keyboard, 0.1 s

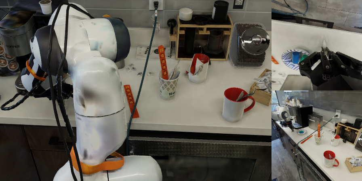R -321 866 1039, 2 98 19, -100 3 -5, 14. Camera 901, -1 62 79, 100 2 0

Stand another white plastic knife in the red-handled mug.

> d20 r23 s3 k1 q2 l3 x14
